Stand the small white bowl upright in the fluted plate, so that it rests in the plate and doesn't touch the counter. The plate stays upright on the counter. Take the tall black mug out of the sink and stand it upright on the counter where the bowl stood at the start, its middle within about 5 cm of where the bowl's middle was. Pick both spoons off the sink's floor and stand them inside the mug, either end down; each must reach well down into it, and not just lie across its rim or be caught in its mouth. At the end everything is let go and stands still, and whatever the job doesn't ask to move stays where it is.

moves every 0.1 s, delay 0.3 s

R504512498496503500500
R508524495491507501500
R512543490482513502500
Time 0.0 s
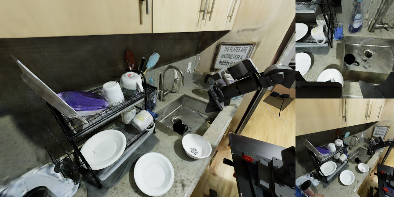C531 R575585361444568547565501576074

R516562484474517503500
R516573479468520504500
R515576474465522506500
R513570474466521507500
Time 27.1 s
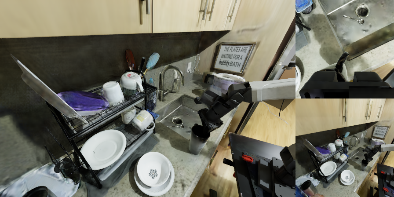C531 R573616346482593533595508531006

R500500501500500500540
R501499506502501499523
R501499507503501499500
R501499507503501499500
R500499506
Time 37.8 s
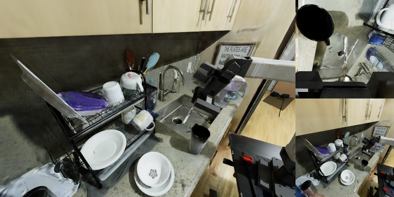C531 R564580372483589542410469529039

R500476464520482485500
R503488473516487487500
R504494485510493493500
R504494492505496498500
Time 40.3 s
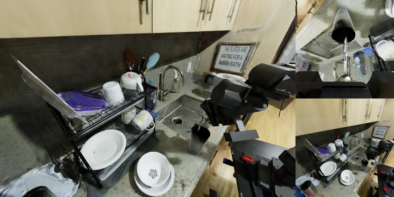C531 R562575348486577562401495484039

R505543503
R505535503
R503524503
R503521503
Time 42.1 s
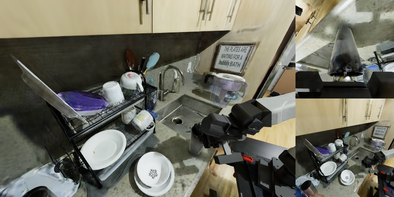C531 R563604348488579560401497484039

R500500500500500500513
R500500500500500500508
hold
hold
hold
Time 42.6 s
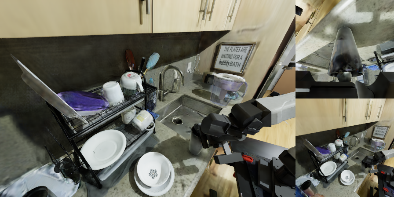C531 R563604348488579560401497484052

hold
R498484491501500503500
R496469482501499506500
R499462481497508513500
R499456483494517522500
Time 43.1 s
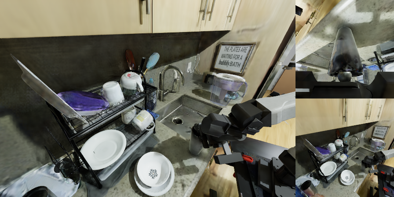C531 R564604348489580560401498484050

R514463506490529530500
R526472525486536534500
R538485545484539534500
R542494555484540533500
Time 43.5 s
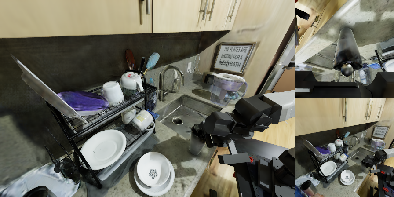C531 R566598345490581558400494493050

R542510556484537530500
R542526553483534526500
R538537550484531524500
R534541549485530523500
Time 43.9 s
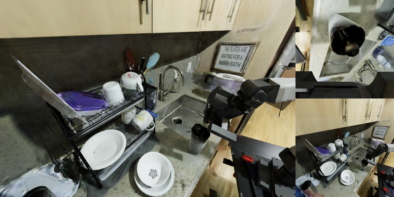C531 R579594363487584552415464537050

R530548549486529522500
R528550548487529521500
R525551548489530521500
R522550549491531521500
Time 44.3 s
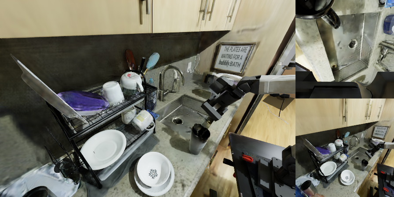C531 R594603385484587548447452570050

R519550552493533521500
R516545556496534520500
R514543559498536520500
R514544558499536519500
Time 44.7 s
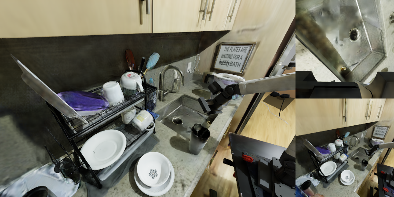C531 R607623402485588544484454587050

R516546557499537519500
R519547556499538519500
R522548555500540520500
R524548555502541521500
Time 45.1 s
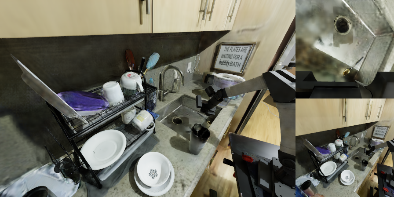C531 R614641421487588547524457587050

R526546548503539520500
R526543541503538520500
R520532530503531517500
R514523524503525514500
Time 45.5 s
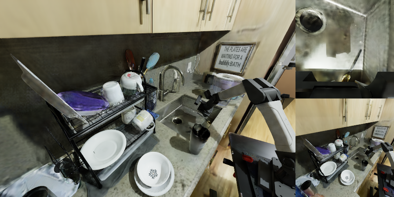C531 R624660438492586550563465569050

R504509517503516509500
R497500514504509506500
R494495511504505504500
R495495510503503502500
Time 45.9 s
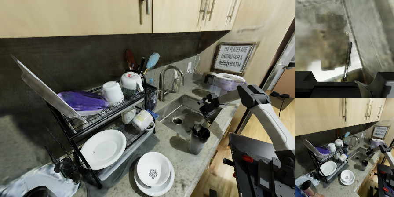C531 R634673445496585552585475546050

R495496508502502502500
R495496509503501501500
R496497506
R497500503
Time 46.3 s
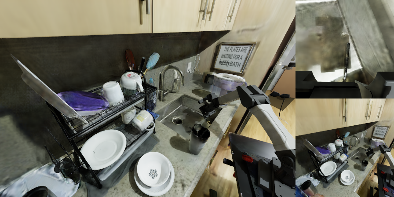C531 R633673447496584554588478541050

R499501501
hold
hold
hold
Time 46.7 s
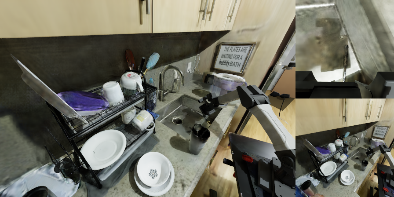C531 R633672448496583556589478540050

R502509500499500500495
R505518500499500500495
R505524499499500500492
R504526498499500500492
R504520499500500500495
R504513501500500500493
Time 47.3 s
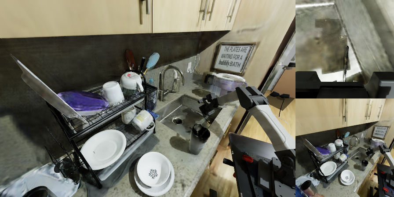C531 R633675449496583556589478540043

R504504502501500500492
R504501502
R504501500
R504501499
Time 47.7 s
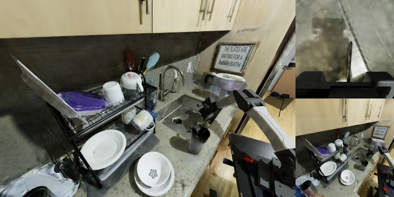C531 R633682448496583555589478540027

R504501499
R504501499
R503501499
R502501499
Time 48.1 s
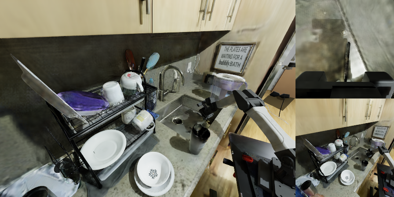C531 R633682449496583556589478540028

hold
hold
hold
hold
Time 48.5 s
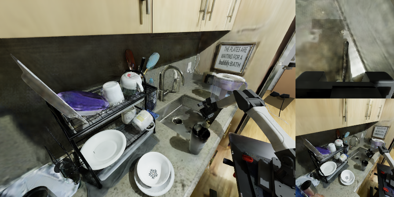C531 R634682449496583556589478539028

hold
R499501499499499500493
R499501499499499500493
R499500499500500500487
R500499500500500500489
R499499500500500500492
R499499500500500500495
hold
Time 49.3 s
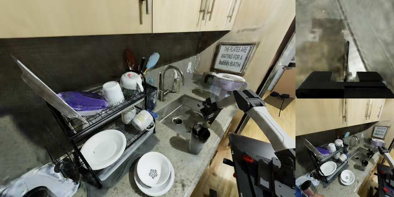C531 R634683449496583556589477540009

hold
R499499500500500500514
R499499500500500500496
R499499500500500500495
R499499500500500500495
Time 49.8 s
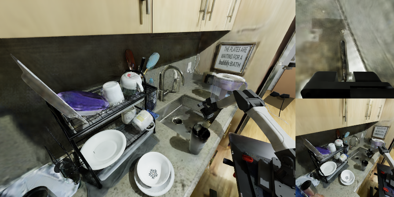C531 R634683449496583556589478540005

R492497502499500503500
R484494504498500506500
R475494507497500509500
R469495511498501511496
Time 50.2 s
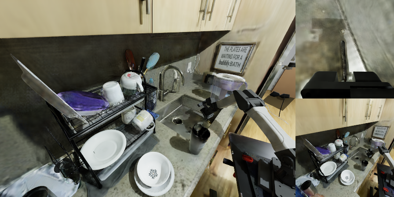C531 R634683448496583555589478540005

R463498512498500512514
R459500511497500513496
R461501509497500512495
R464502508498500511495
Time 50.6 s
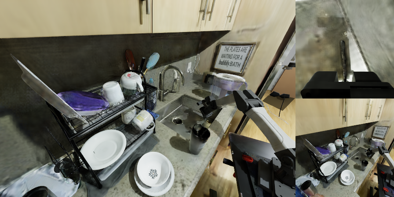C531 R631682449492585551590484540005

R475503505499501508500
R483502502500501505500
R489502500499500503500
R492502499
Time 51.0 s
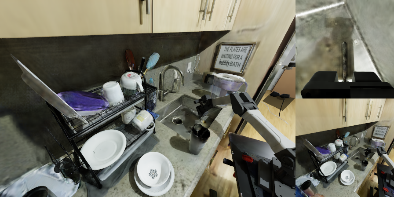C531 R621682452482586548591496540005

R492502500
R493502500
R494502500
R495502499
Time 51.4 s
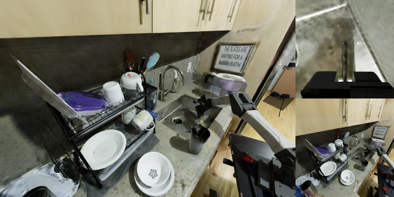C531 R619682453480586548592499540005

R497502499
R499502499
R500502499
R500502499
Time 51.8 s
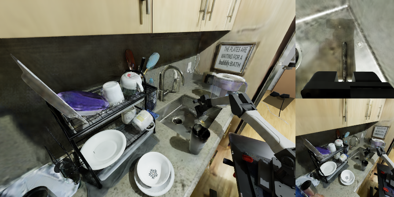C531 R618682453479585548592500540005

R500502499
R501502499
hold
R501502499
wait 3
R500502499500500500540
R500501499500500500540
R500501499500500500539
R500496501501500500517
R502495503
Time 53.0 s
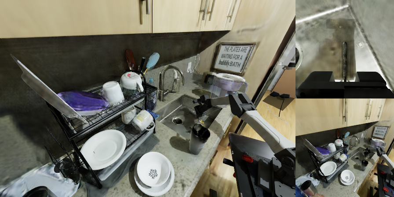C531 R617683453479585548592500540023

R503495503
R503495502
R503496502
R503496501
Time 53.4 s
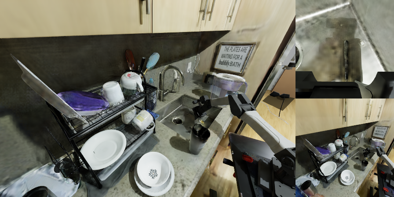C531 R616683452478586547592501540050

R503496501
R506496494
R509496487
R511498479
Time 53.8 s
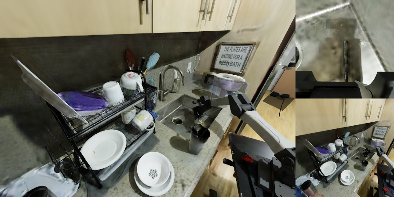C531 R616684452478585547592501540050

R513499475
R513501479
R513503483497500500500
R511502489
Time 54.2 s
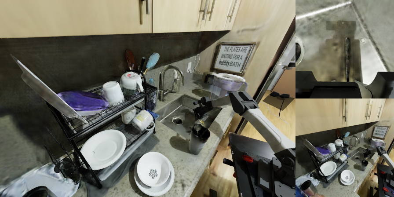C531 R617684448478584549591499542050

R510502492
R509502494
R509502494
R509502494
